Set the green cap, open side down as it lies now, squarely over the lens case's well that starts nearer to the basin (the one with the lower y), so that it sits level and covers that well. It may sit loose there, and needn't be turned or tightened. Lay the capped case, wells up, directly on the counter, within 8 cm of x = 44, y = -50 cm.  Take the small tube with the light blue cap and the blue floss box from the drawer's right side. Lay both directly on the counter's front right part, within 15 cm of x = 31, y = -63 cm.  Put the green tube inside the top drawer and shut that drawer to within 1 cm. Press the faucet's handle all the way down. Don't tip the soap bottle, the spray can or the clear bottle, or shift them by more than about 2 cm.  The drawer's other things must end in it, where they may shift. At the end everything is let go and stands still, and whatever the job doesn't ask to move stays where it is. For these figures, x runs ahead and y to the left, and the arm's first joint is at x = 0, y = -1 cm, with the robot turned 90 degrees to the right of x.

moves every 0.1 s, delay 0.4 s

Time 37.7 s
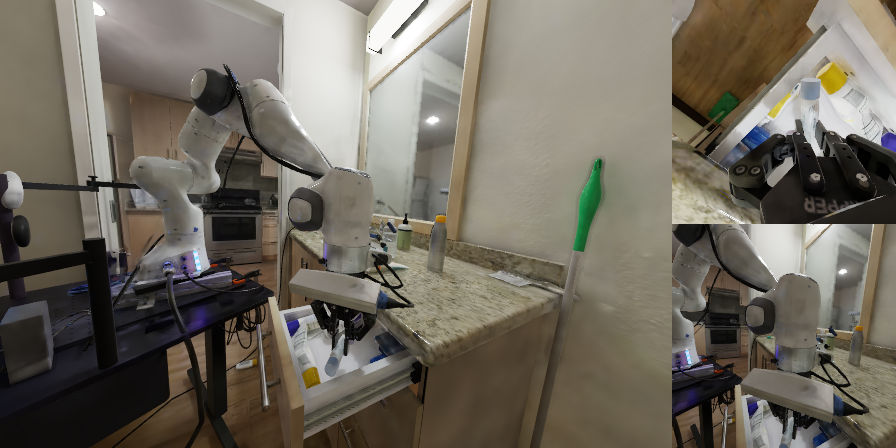C507 R507571337500600501407500537021e428439394

R520477534499510501490
R532488542499511501490
R540494545499511501490
R546496544499512501490
R550499542499512501490
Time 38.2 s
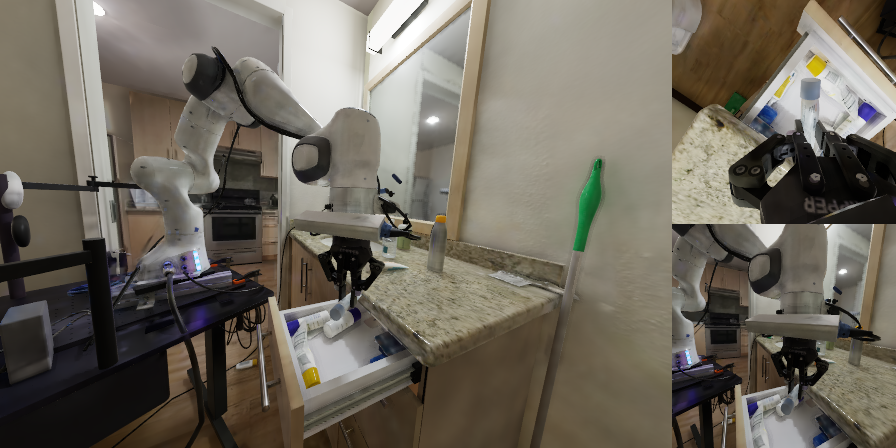C507 R510550342501600501411500546021e421429399

R549501538499512501490
R547502535499511501490
R540506527499510501490
R534510521499509500490
R523517510499507500490
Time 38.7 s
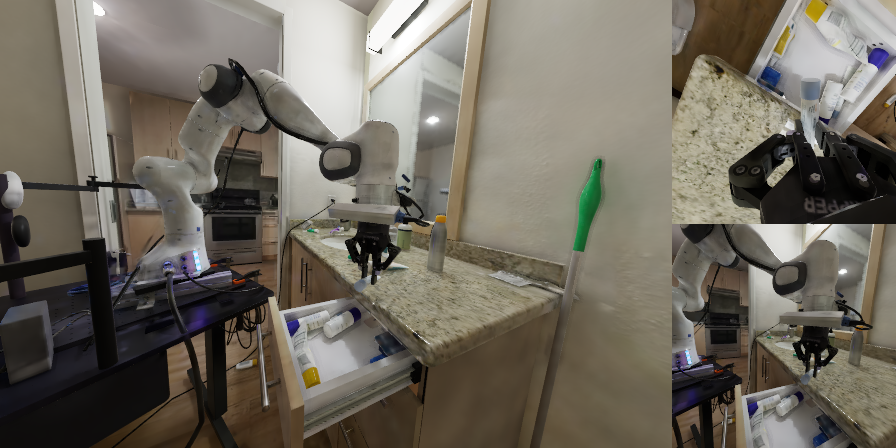C507 R524547361500600501417499556021e425431406

R515523502499505500490
R509522497500503500490
R507518496
R508510496500503498490
R508504496500503497490
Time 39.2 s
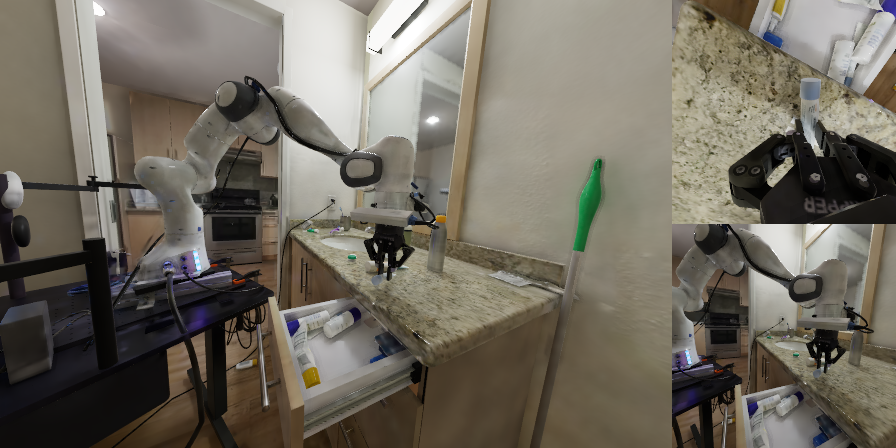C507 R536551373499600500422499563021e432439410

R509500496500503497490
R508500496500502497490
R508500496500502497490
R507500496500502497490
R507500497500502497490
